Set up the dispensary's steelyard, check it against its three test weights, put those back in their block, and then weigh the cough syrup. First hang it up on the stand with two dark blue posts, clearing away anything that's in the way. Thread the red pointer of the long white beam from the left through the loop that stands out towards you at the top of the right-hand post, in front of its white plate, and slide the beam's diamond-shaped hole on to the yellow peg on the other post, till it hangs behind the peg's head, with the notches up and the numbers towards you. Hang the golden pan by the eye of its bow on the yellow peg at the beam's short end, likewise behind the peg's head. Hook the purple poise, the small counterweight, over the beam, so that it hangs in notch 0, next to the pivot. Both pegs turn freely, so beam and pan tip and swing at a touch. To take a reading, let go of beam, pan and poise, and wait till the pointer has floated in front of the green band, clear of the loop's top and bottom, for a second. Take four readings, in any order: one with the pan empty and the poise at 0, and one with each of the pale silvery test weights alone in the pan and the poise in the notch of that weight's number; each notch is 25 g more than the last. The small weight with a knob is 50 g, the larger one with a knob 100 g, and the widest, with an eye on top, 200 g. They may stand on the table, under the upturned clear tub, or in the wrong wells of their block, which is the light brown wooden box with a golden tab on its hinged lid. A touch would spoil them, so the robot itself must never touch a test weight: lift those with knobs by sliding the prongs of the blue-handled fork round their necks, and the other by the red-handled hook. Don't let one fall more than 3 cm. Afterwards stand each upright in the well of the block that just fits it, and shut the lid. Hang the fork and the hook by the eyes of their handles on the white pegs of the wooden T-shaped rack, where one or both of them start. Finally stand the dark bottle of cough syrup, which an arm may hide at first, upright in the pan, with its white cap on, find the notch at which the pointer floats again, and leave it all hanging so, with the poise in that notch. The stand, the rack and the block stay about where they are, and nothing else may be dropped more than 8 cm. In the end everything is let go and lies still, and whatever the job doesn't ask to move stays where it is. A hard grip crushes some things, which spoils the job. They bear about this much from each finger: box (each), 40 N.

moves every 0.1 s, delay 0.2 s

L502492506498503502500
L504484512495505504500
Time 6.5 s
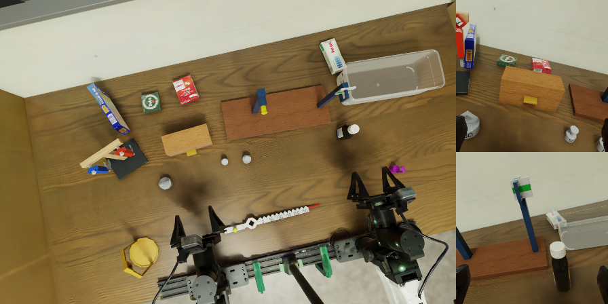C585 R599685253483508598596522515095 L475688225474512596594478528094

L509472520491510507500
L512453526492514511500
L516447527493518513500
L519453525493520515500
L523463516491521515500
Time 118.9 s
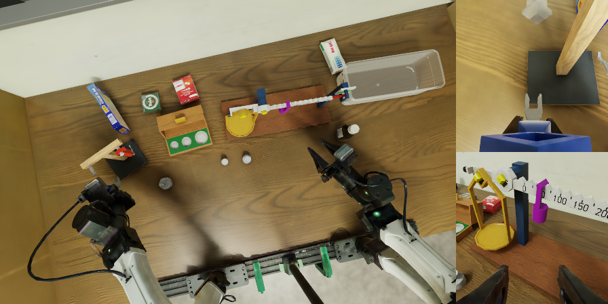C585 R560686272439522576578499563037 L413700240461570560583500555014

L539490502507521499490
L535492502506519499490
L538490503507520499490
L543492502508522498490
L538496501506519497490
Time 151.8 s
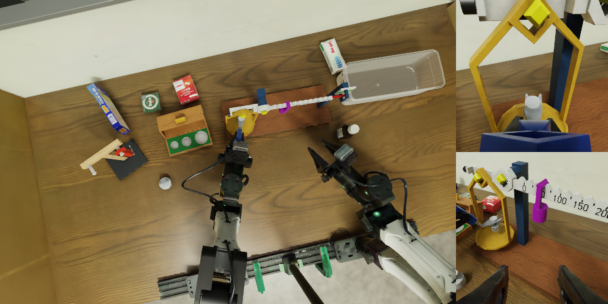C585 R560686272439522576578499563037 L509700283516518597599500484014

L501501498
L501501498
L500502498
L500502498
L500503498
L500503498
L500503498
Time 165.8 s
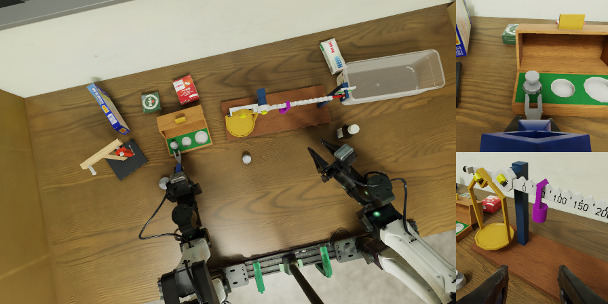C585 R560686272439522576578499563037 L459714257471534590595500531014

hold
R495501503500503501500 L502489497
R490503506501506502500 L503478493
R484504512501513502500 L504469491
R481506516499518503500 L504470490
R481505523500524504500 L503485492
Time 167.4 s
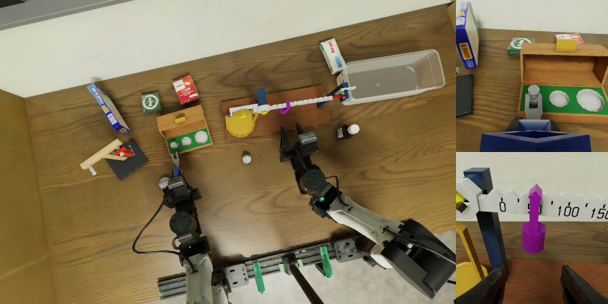C585 R544692288479515597598502521041 L460703254471533590595500531014

R496503509501503501500
R497503509
R497503510
R497502511
R498501509
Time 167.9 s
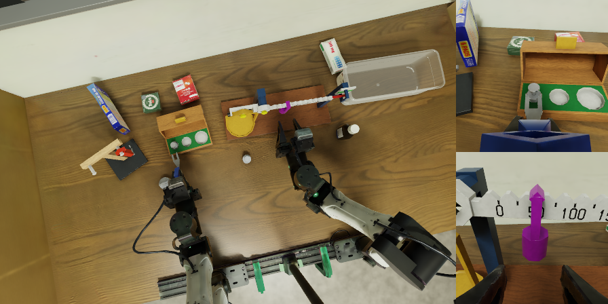C585 R542693291482514597598503518041 L460703253471534589595500531014

R499501507
R499500505
R498501505
R498500505
R498500505
R499500504
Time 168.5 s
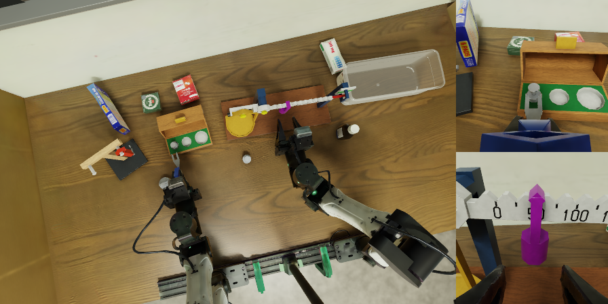C585 R542693292482514597598503517041 L460703253471534589595500531014

R500501502
hold
hold
hold
hold
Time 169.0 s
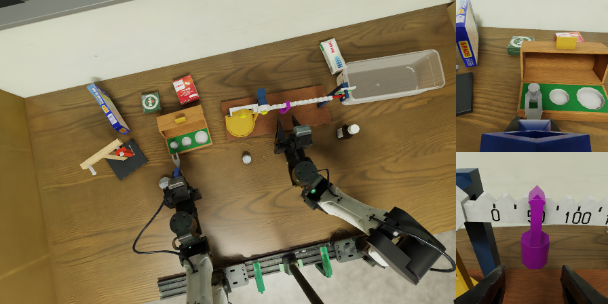C585 R542694293483514598598503517041 L460703253471534589595500531014

R499500507
R498501512
R498502514
R498503509
R498503507499500500500
R498503507
R498503508
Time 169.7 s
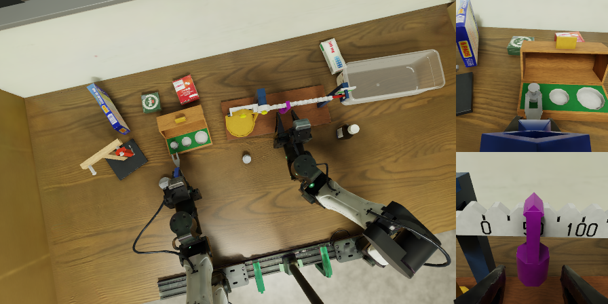C585 R542694298483513598599504516041 L460703253471534589595500531014

R498504508
R498504508
R499504506
R500504503
R500504500
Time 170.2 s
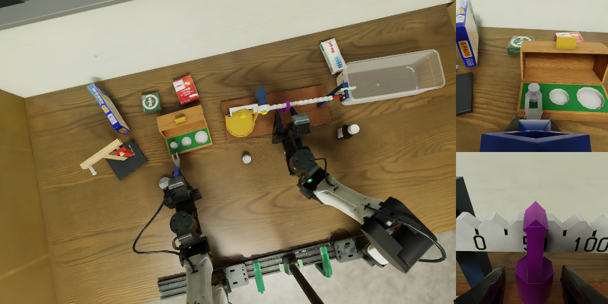C585 R541694302483513598599505516041 L460703253471534589595500531014

R499503499
R499503499
R499502499
hold
hold
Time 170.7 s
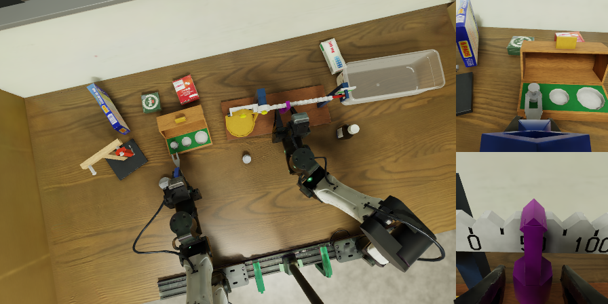C585 R541694302483513598599504516041 L460703253471534589595500531014

hold
R499501500500500500460
R499500500500500500460
R500500500500500500478
R500500500500500500478
R500500500500500500478
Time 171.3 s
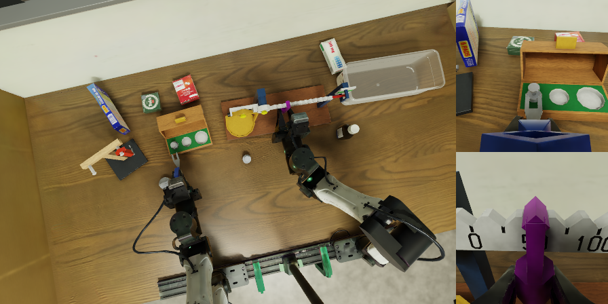C585 R541695302483514598599504516024 L460703253471534589595500531014

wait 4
R501489500500500499490
R501478500501500497490
R501473499502500497490
R501468499504500498490
R502469500505500499490
R502470501505500501490
R507475502505500501490
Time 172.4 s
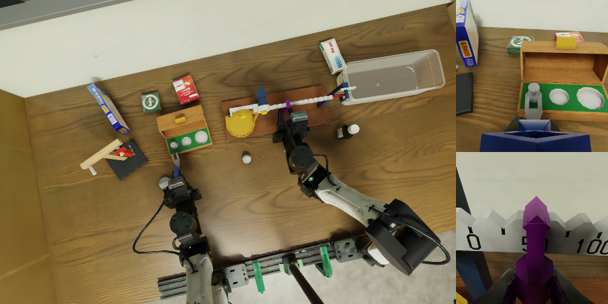C585 R541694302485518597599499516024 L460703253471534589595500531014

R511480502505500502490
R514482502505500502490
R516484502504500502490
R517488500503500501490
R519489500503501501490
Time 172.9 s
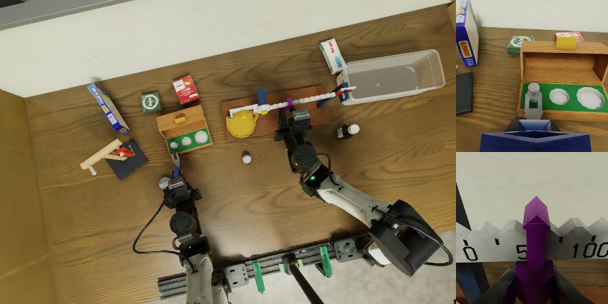C585 R542692303483516597599500517024 L460703253471534589595500531014

R521489500503502501490
R521489500503502500490
R516487499503502501490
R513485499503501501490
R513485499503502501490
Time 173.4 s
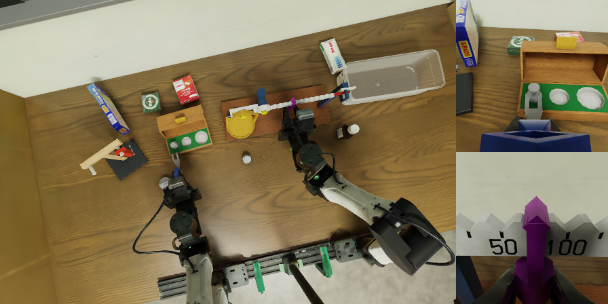C585 R545693303482516597598499518024 L460703253471534589595500531014

R513485499503502501490
R513485499503503501490
R513485499503503501490
R510487499503502501490
R505493498
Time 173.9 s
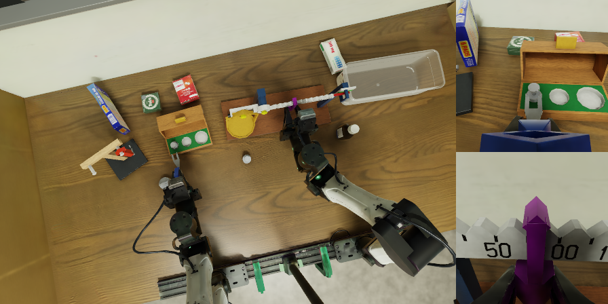C585 R547691304483515597598500517024 L460703253471534589595500531014

R501498498
hold
R499498499
R498498499
R498499499
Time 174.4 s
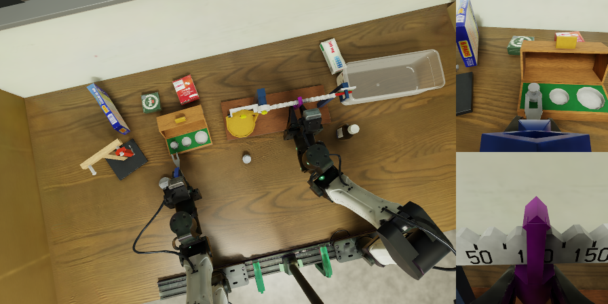C585 R549690303484514598599499516024 L460703253471534589595500531014

hold
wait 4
R500504500
R500507500498500499490
R500509499
R500512499497500498490
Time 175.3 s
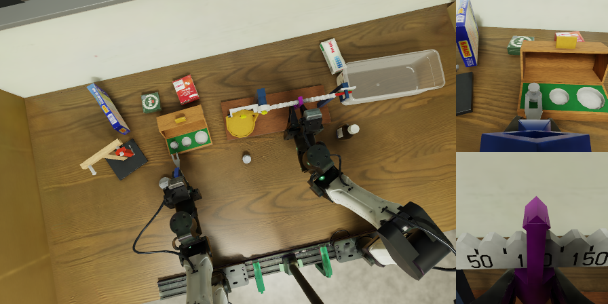C585 R549689303484512598599500516024 L460703253471534589595500531014

R500513499497500498490
R501514499497500498490
R501517499497500498490
R500519499496500497490
R500518500496500497490
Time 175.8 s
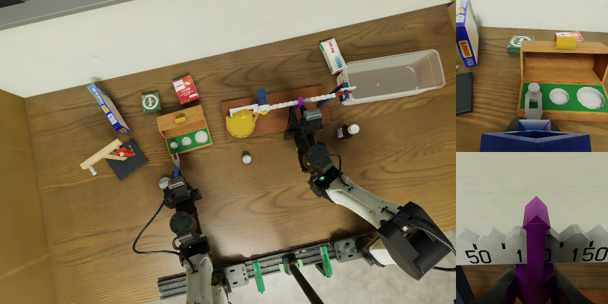C585 R549690303484514598599499516024 L460703253471534589595500531014

R500517500496500497490
R500517500496500498490
R499517500497500498490
R499517500497500498490
R499517500496500498490
R500516500497500498490
R500512500
R500508500
R500503500
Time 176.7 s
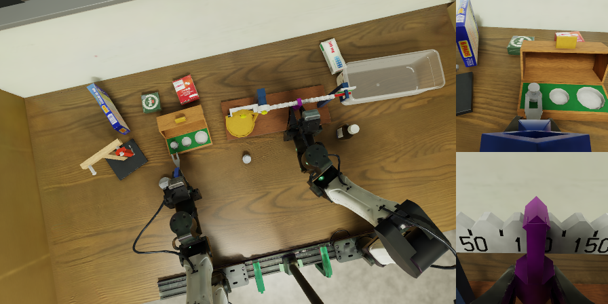C585 R549694303485516597599498516024 L460703253471534589595500531014

hold
hold
R500500500500500500514
R500500500500500500514
R500500500500500500512
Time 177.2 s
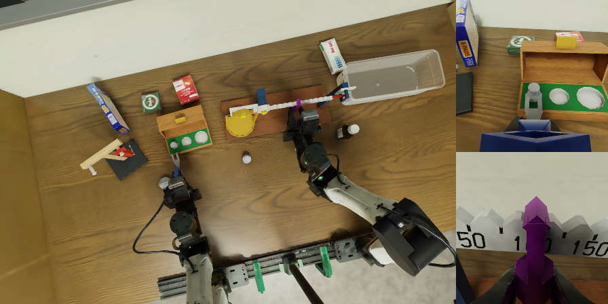C585 R549695303485517597599497516025 L460703253471534589595500531014

hold
hold
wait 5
R501497490 L505499499500504500490
R501493479 L510498497501508500490
R504491467500499500500 L519495495501514500490
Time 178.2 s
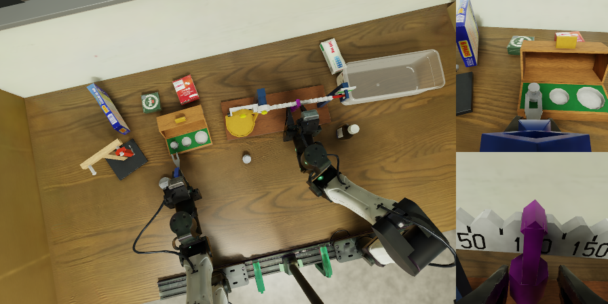C585 R550695303485517597599497516036 L460703253471534589595500531014

R504482460502498502500 L524491493503519500490
R504481472503499504500 L520486497504516500490
R508482475502494504500 L524487496505519500490
R511483474501489503500 L529488494504522500490
R511478472501482503500 L534490492505526500490
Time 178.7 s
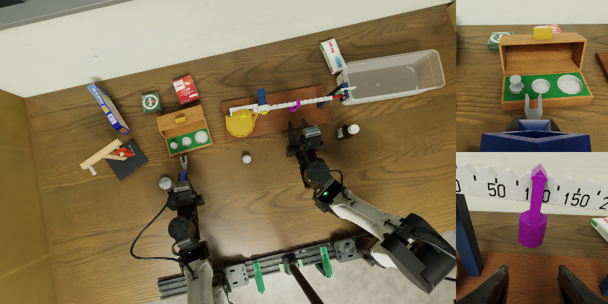C585 R552697290483520596598494518036 L466704251487535593599499515014

R508475475501477503500 L537491492505528501490
R507476477500475502500 L539497491505529501490
R503478475500472501500 L539500490506530501490
R500478475501472501500 L539506489505530500490
R498480475501472501500 L539514487504530499490
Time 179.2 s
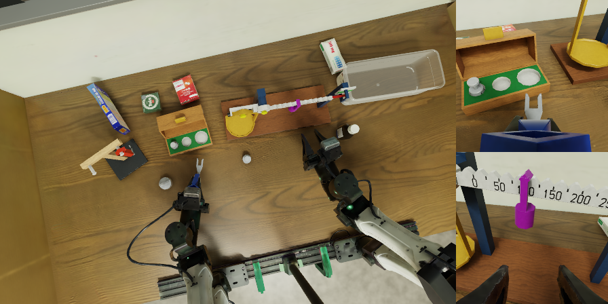C585 R560691280463523590592498538036 L477704248515532594599499484014

R496484478501475500500 L539518486504530499490
R495487480502479500500 L539520485504530499490
R493490485502485501500 L538520485504528499490
R494493489502490501500 L534515486504526500490
R496494493502493500500 L527509489504520500490
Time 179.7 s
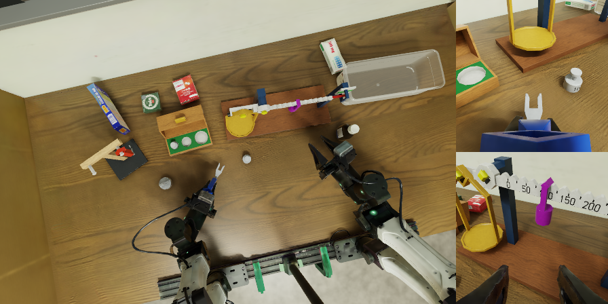C585 R561687274443524579581500559036 L490713244546530584588498453014

R499494495502496500500 L522501499505514500490
R500494496503497500500 L519497507505510500490
R500493497503497500500 L517497510503508499490
R500495498 L511495511503505499490
R500496499 L507494513503503499490
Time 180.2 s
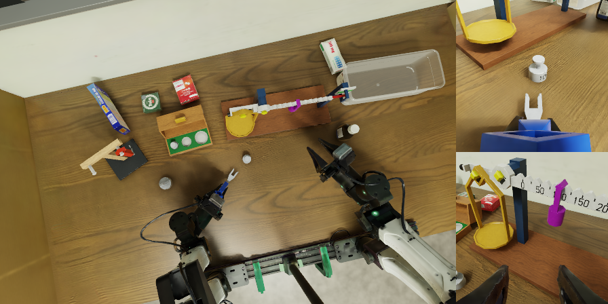C585 R560687272439523576578500562036 L498718241559529575579499439014

R500498500 L505494513
L504495513
L504494514
L504495514
L503494514
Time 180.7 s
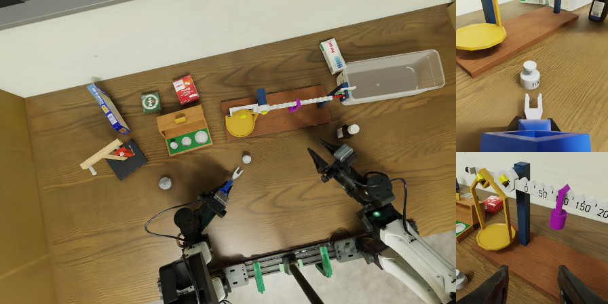C585 R560686272438522575577499564036 L501718243561528574577500436014

L501495511
L500494510
L500494509
L500494508
L500494508
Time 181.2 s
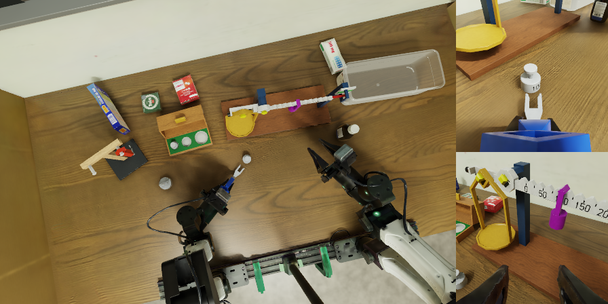C585 R560686272438522575577499564036 L502718245561529574578499437014

L500494508
L501495506
L501497503
hold
hold
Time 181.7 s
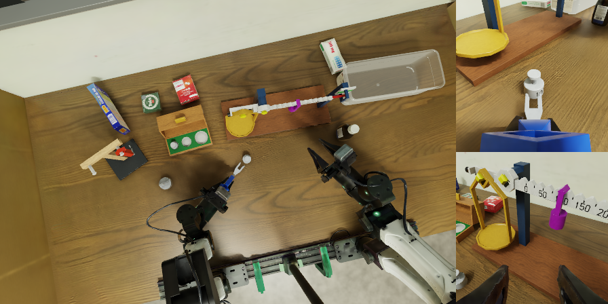C585 R560686272438522575577499564036 L502716247561527574577500437014

hold
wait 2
L503499503
L505499505
L503500505
L502501505
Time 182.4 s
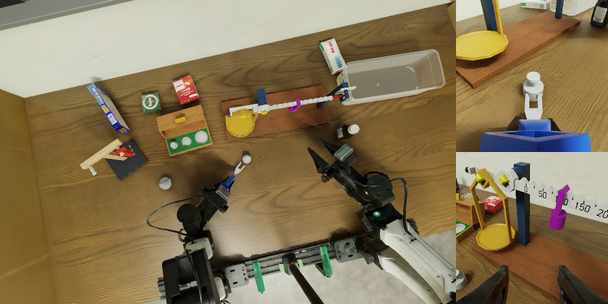C585 R560686272438522575577499564036 L503716247562526574576500436014

L502501506
L502500506
L502500506498498500490
L502500507
L501500506
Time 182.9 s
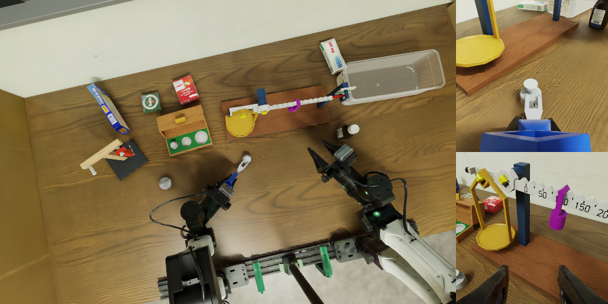C585 R560686272438522575577499564036 L505716249563526574576500435014

L499500504
L498501502
L498501501
hold
hold
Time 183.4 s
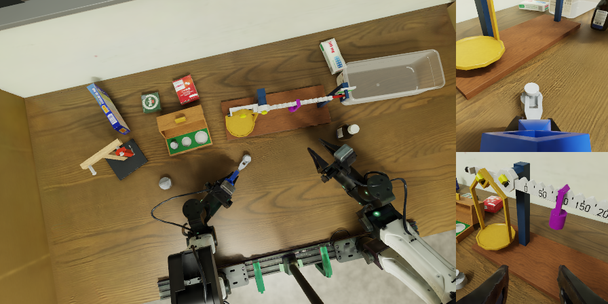C585 R560686272438522575577499564036 L506716250562527574577499436014

hold
hold
hold
hold
hold
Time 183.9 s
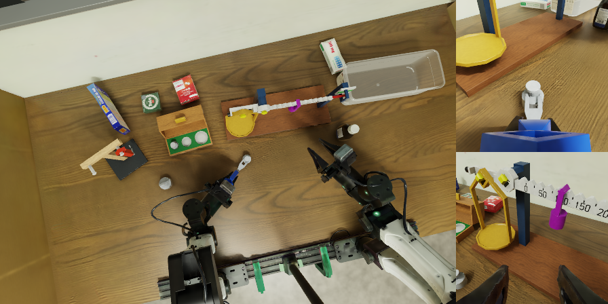C585 R560686272438522575577499564036 L505716251561528574577499437014

L502498503
L504498506
L506499507
L505500507
L505502507
L504503507
L502504504
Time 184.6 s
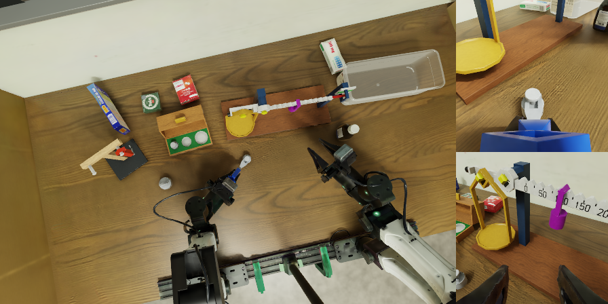C585 R560686272438522575577499564036 L507715253562527574577500436014

L501504502
L500504501
L500504500
L500504500
L500503500
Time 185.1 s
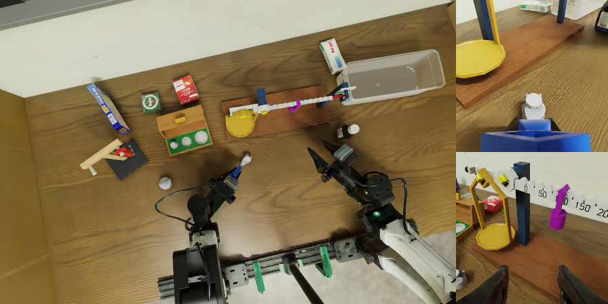C585 R560686272438522575577499564036 L508715254561527574577499437014

L500503500
hold
hold
hold
hold
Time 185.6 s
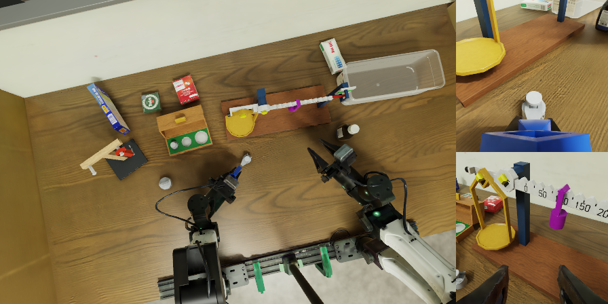C585 R560686272438522575577499564036 L508716254561528574577499437014

hold
L500494501
L500487501502500500490
L500482502504500500490
L500477503507500501490
L500479503507500501490
L500479503508500501490
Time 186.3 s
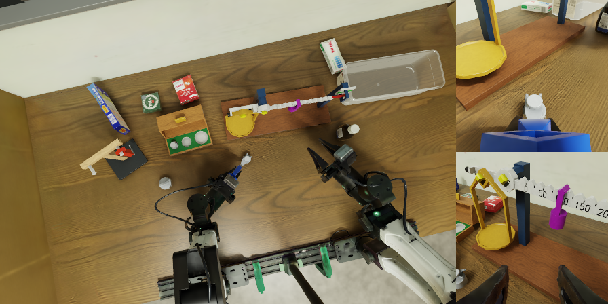C585 R560686272438522575577499564037 L508714255561527575577500437014

L500482502507501501490
L500485501506501501490
L500487501504501501490
L500487501504501501490
L500487501505501501490
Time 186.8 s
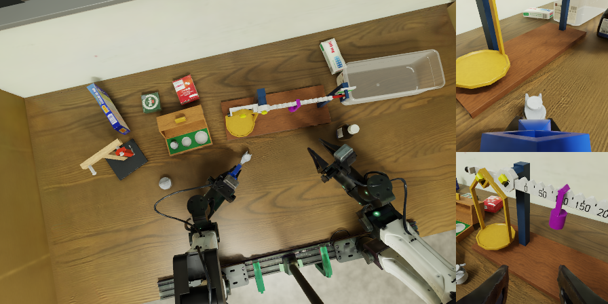C585 R560686272438522575577499564037 L508712255561525576578502437014

L500487501505501501490
L500490500504501501490
L501493500
L501497499
hold
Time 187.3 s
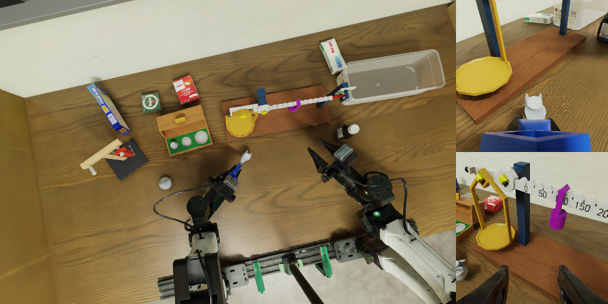C585 R560686272438522575577499564037 L508709256561523576578504437014

hold
hold
hold
L500493500502500500490
L499486501504500500490
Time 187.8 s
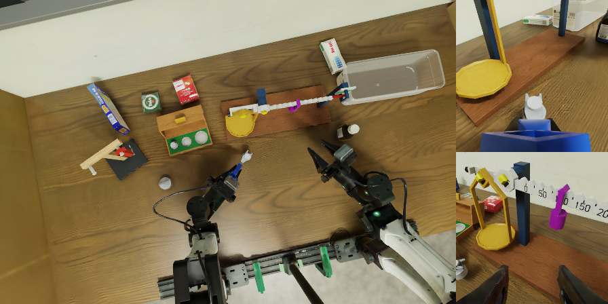C585 R560686272438522575577499564037 L508709256561522576577505437014

L499480501505499500490
L499479501504498500490
L499475502501494499490
L497472503498490498490
L496462506498486497490
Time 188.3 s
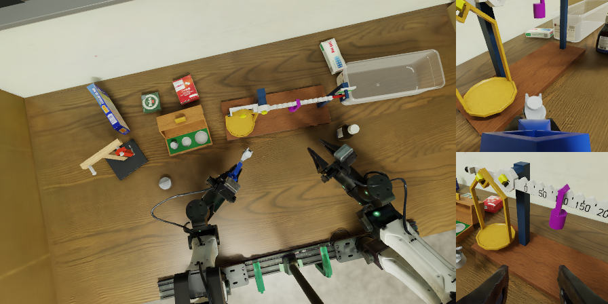C585 R560686272438522575577499564037 L508700256561517578577511437014

L494454509498483496490
L491455514498478495490
L489457518500475495490
L486484519499472494490
L484509519498470494490
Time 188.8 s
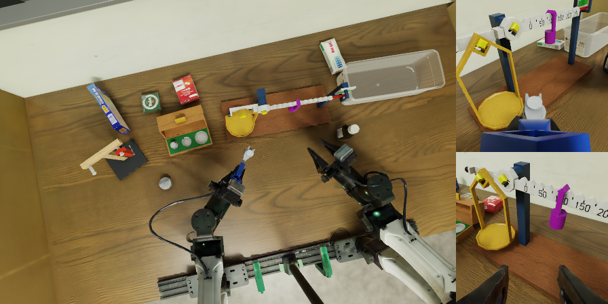C585 R560686272438522575577499564037 L510684256549517586586507450014

L482531519496471493490
L481551516491472493490
L483555519488477495490
L487543524490482496490
L490526531494487498490
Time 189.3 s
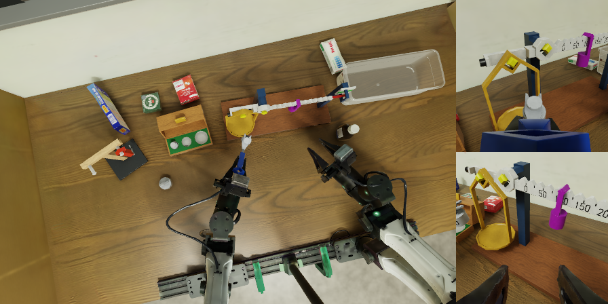C585 R560686272438522575577499564037 L509688264527513596596503473014

L494511538498491498490
L498504539499493498490
L499506533498495498490
L499509524497496498490
L499515517495496499490
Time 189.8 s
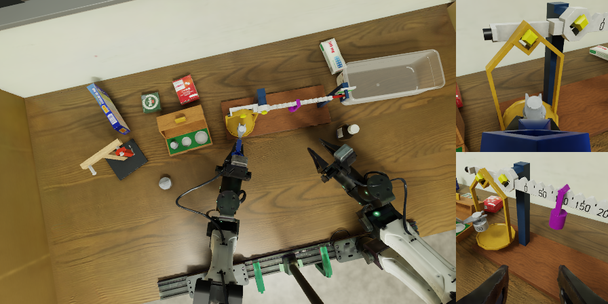C585 R560686272438522575577499564037 L508693276519516597598501481014

L499518515494496499490
L498519514494496500490
L498516512495496499490
L498515510496496499490
L498515509495496499490
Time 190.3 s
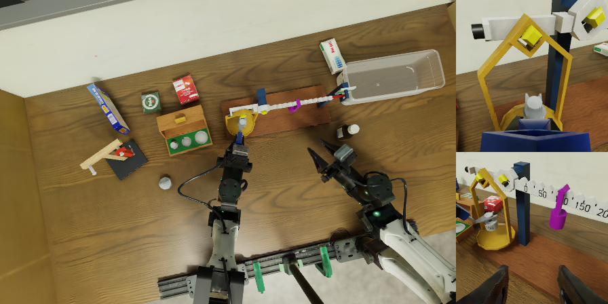C585 R560686272438522575577499564037 L509696280519520596598501481014

L498517509495497500490
L499517510495497500490
L499515509495497500490
L498513507496497500490
L498510506497497499490
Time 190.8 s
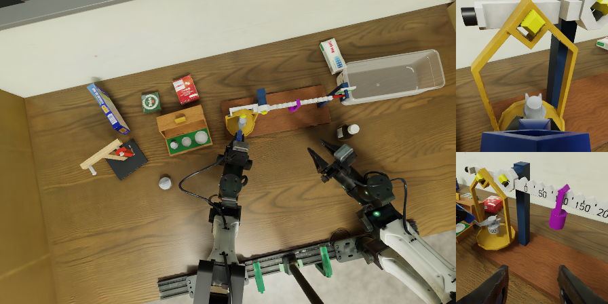C585 R560686272438522575577499564037 L509699282518524595598501481014

L498509505498497499490
L498509505498497499490
L498510505498497499490
L498507504498497499490
L499503503
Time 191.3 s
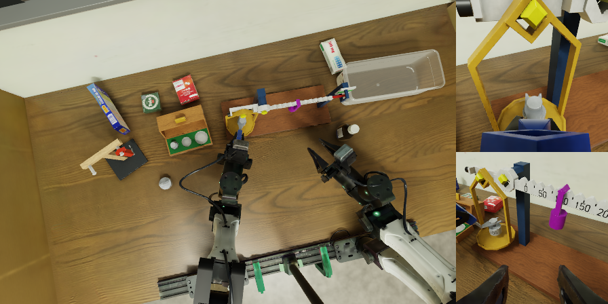C585 R560686272438522575577499564037 L509701282518526595598500482014

L499499502
hold
L499503499
L500503499
L500502499
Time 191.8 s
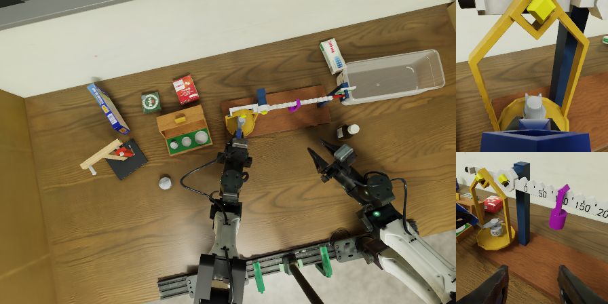C585 R560686272438522575577499564037 L509701283516526595599499484014

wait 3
L500504499
L500507499498500501490
L500510499
L500509498498500501490
L500510497498500501490
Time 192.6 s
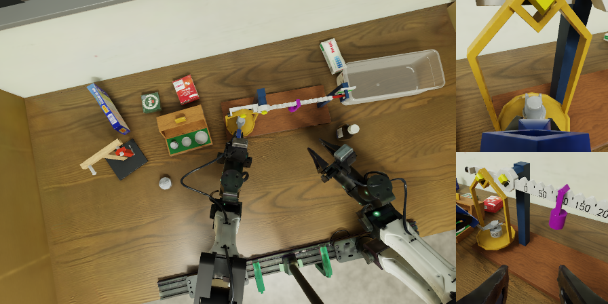C585 R560686272438522575577499564037 L508703283515527595599499484014

L500510497
L500510497
L500508497
L500507496
L500506497
